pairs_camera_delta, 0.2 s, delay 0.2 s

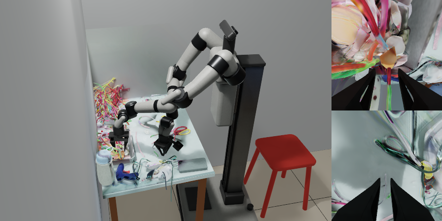R -10 231 1900, -1 83 56, -54 47 -70, 20. L -241 205 1838, 2 94 33, 100 -4 7, 45. Camera 1280, 0 -83 -56

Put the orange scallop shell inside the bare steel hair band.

R: position x=+1 y=-7 z=-4 rotation rx=+0.0 ry=+0.0 rz=+0.1 grip=+1 | L: position x=+1 y=+2 z=+2 rotation rx=-1.0 ry=-1.2 rz=-1.0 grip=+1
